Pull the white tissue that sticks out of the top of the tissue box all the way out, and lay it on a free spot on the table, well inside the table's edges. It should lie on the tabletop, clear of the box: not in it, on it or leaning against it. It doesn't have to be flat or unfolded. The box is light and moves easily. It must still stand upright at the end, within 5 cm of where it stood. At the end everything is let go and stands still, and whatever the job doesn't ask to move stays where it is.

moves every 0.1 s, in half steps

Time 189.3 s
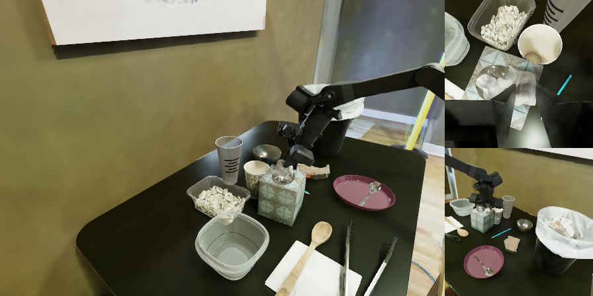C528 R547599405455589508520502598022

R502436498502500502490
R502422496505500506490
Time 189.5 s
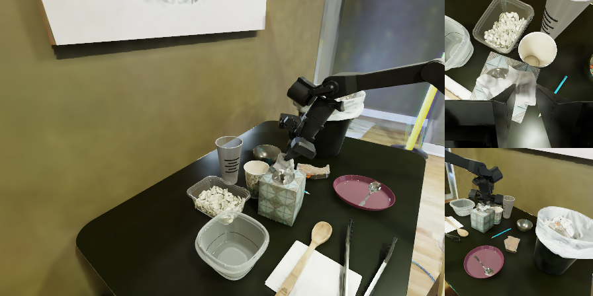C528 R547593405454588508520501598015

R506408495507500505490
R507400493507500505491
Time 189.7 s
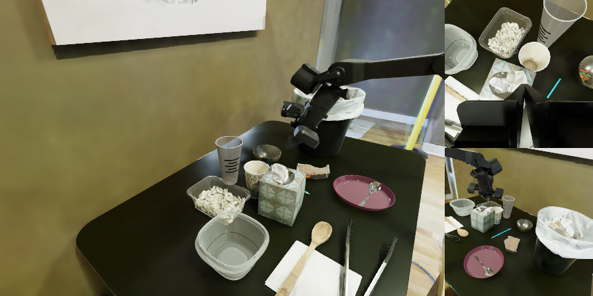C528 R547583404452587510520499598000

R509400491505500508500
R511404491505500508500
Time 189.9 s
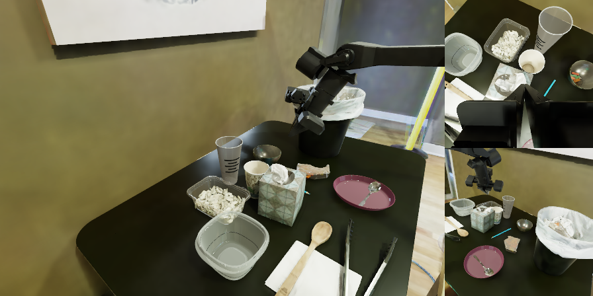C528 R548573404450586512520498598000

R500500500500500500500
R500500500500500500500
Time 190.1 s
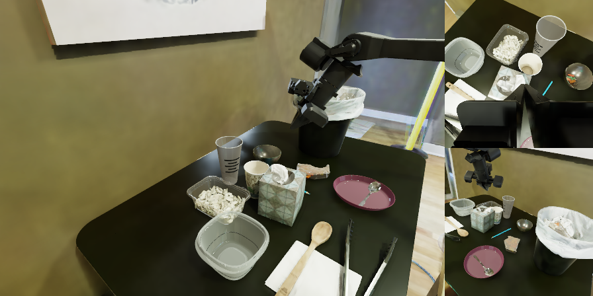C528 R548572404449585512520498598000

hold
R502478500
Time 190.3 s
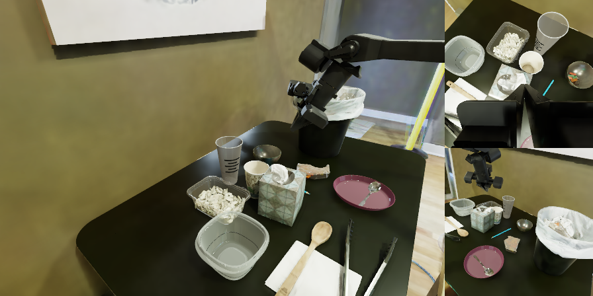C528 R549571403450586512520498598000

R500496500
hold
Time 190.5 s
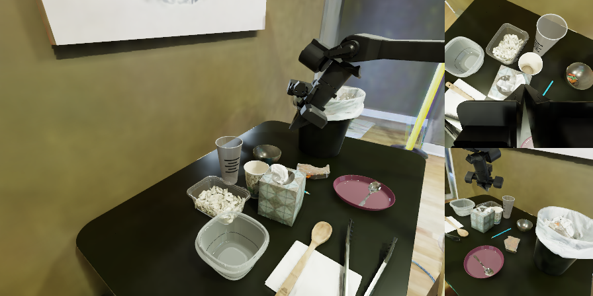C528 R548570404449585512520498598000

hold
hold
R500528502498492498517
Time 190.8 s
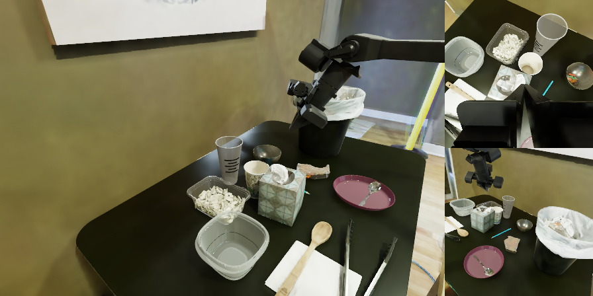C528 R548571403449585512519498598001

R498552502495484494517
R501580506495478492538
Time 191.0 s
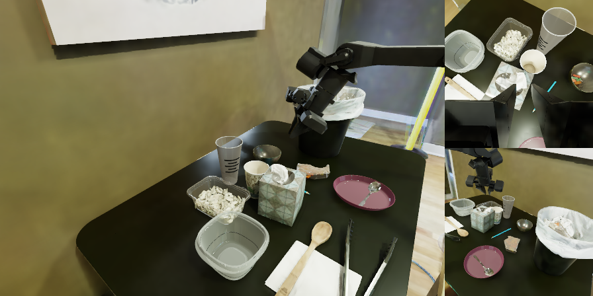C528 R548577404450586507513499599025

R501592506495474490520
R501578506495478492523
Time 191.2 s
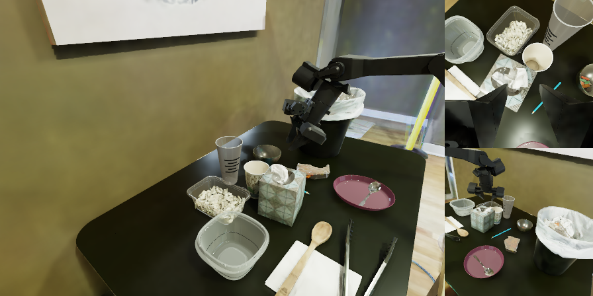C528 R549586405452588502504500600045

R500556504495484494509
R500526504498492498506
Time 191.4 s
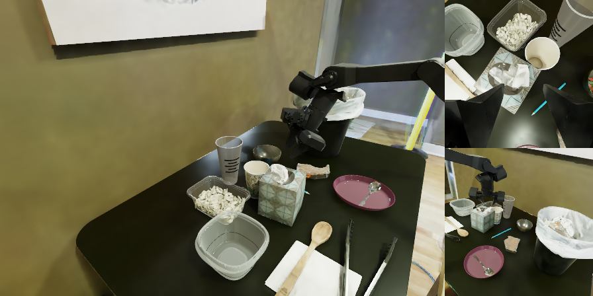C528 R549590405454589499500502600054

R500506500
hold
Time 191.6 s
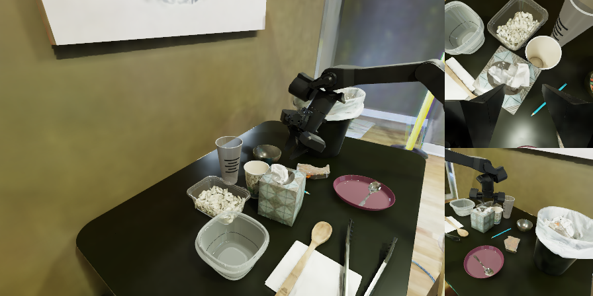C528 R549591405454589498499502600051

hold
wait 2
R494510499
